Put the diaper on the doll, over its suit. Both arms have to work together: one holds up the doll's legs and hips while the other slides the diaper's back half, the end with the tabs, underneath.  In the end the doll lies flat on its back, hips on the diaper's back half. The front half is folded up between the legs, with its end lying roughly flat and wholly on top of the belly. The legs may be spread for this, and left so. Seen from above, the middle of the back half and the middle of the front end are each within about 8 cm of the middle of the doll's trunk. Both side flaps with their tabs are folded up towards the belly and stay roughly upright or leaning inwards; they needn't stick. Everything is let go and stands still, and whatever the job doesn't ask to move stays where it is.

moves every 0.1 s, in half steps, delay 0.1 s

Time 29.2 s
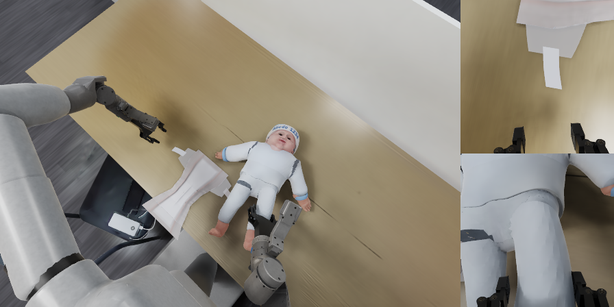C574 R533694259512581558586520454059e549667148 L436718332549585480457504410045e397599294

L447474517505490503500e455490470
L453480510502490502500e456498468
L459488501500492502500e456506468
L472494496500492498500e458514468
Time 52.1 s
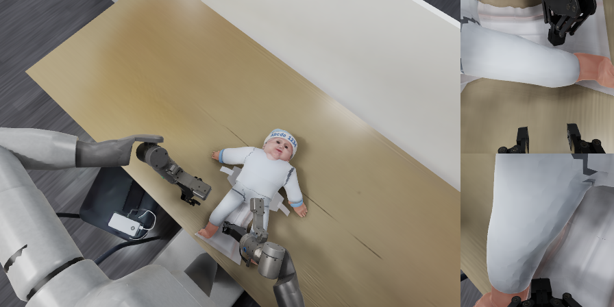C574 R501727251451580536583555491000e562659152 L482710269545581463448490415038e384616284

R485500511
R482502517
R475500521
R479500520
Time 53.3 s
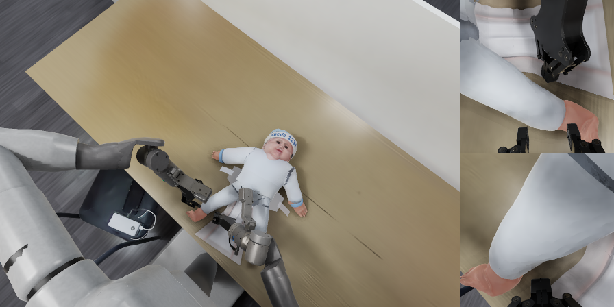C574 R495727257451579536583555492000e559661160 L483711266544582465449490414038e384617284

R518504483 L513500468504502499500
R511502488 L509500475
R511502488 L507502475502500500500
R514502485 L509502475
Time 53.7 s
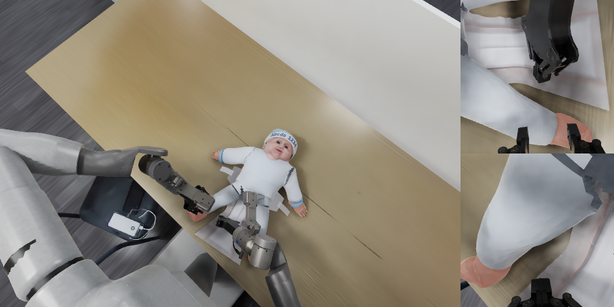C574 R497728255451579536583555492000e561660158 L485712262544583467450493414038e385619284

R518504481 L513500468502502500500
R518504483 L513502470504502501500
R518504483 L513500468
R513504488 L509500475502502498500
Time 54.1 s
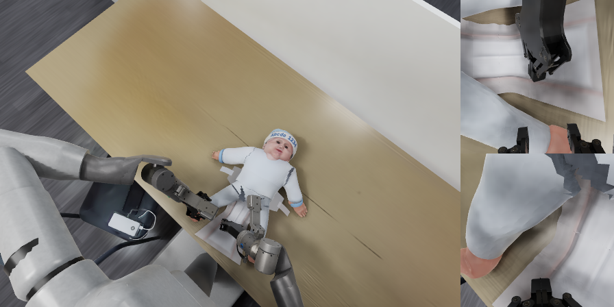C574 R501728251451579536583555492000e563658155 L488712256544584468449494414038e387622284

R511504488 L509500475
R514502485 L510502472504502501500
R518504481 L511500470
R518504483 L513500468502502498500
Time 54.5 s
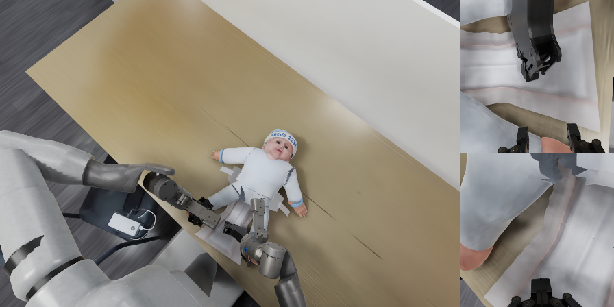C574 R504729249451579536583555492000e565657152 L489713252543585470449496414038e388626284

R516504485 L513502470504500499500
R513502488 L509500475
R513502486 L509500475502502500500
R516502485 L510502473
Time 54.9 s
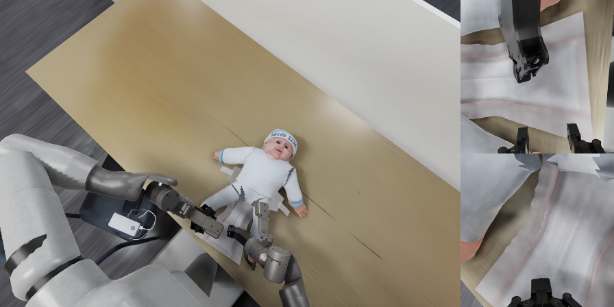C574 R507729246451579536583555492000e566655150 L491713248543586472449498414038e390630284

R518504481 L513502468502502498500
R520504482 L513504470504502499500
R520506482 L511502470
R513504488 L510506472504500501500
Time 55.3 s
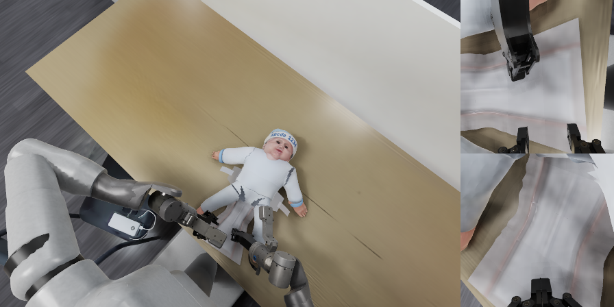C574 R511730243451579536583555492000e568653147 L493714242543587474449500414038e393636283

R503502495 L510512473
L509512469504502501500
L507514475506502501500
L506508483
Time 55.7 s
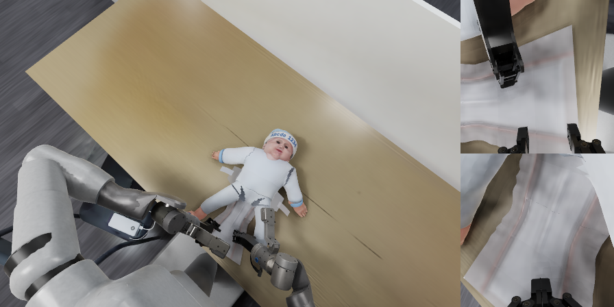C574 R511730242451579536583555492000e568652146 L495717237542588478449503414038e396642281

L505508487502500500500
L505512489504500501500
L506514483504500501500
L505512485
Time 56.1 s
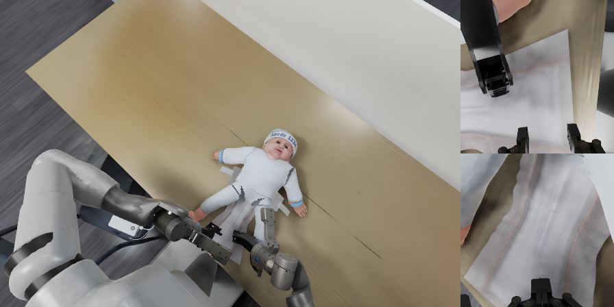C574 R511730242451579536583555492000e568652146 L496719234542589480449505414038e398646280

L503510484502500500500e516510501
L504510491e516508503
L504506493504500501500
L505504495
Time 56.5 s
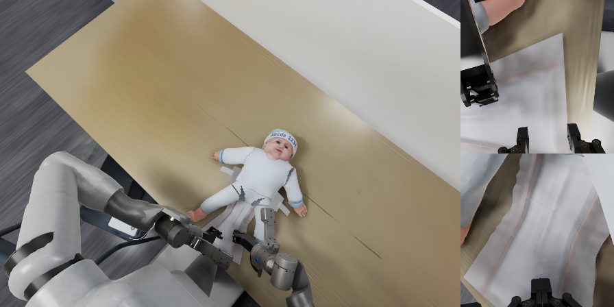C574 R511730242451579536583555492000e568652146 L496722232541589482449506414038e400648279

L504504491
L504506493502502500500
L503506495
L505504495502500498500
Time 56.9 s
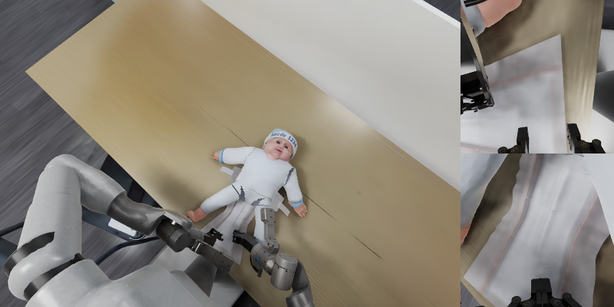C574 R511730242451579536583555492000e568652146 L497723230540590482449506414038e401650278

L505504497
L502506492502500500500e513504505
L501506494e517504508
L505504497
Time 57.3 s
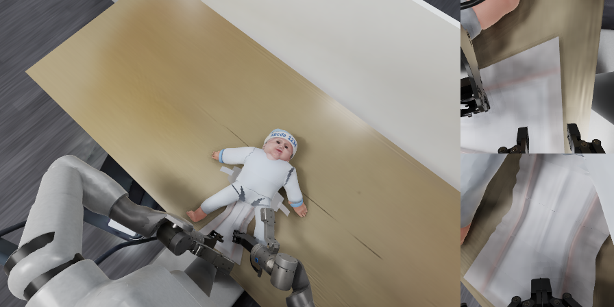C574 R511730242451579536583555492000e568652146 L497724229541590483449507414038e403651278

L505504495502500500500
L505502495
L504504493502500500500
L501504494
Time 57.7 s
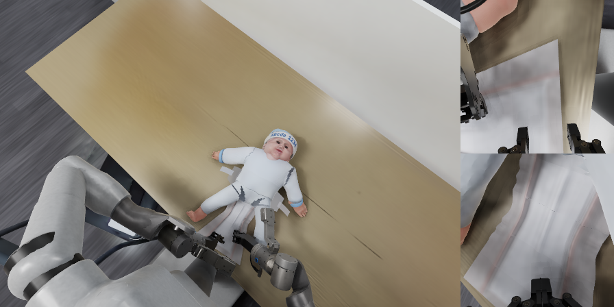C574 R511730242451579536583555492000e568652146 L498725228540590484449508414038e404652278

L501504494e511502506
Le510498508
L503498503
L503498503
